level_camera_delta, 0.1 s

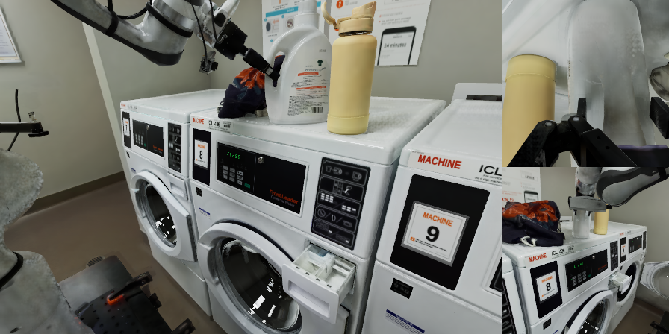R 63 41 712, 78 63 4, -4 -1 100, 64. Camera 168, -2 40 92, 100 5 0

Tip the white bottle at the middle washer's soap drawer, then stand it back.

R475481498499500500517
